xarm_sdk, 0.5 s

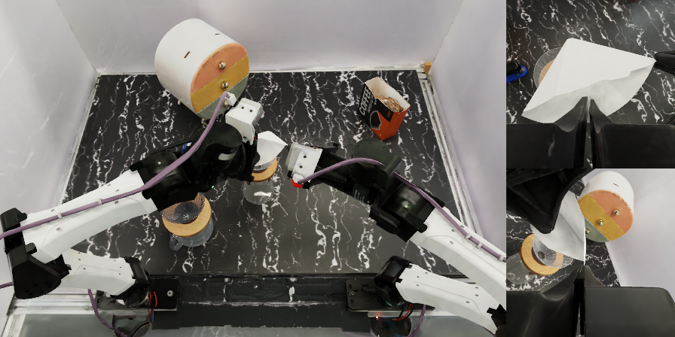R 219 -65 324, 57 81 -14, 65 -33 69, 0. L 227 8 287, 72 -51 -46, -52 -85 12, 0. Camera -210 -15 952, 52 4 -85, 1 -100 -4
right.set_servo_cartesian([219.0, -64.9, 323.9, 101.7, -45.6, 136.8])
right.set_gripper_position(0)
left.set_servo_cartesian([226.8, 7.8, 286.5, 165.1, -61.4, -18.4])
left.set_gripper_position(0)

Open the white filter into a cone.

right.set_servo_cartesian([219.0, -64.9, 323.9, 101.5, -45.6, 136.9])
left.set_servo_cartesian([225.6, -22.4, 259.7, 158.7, -61.1, -14.2])
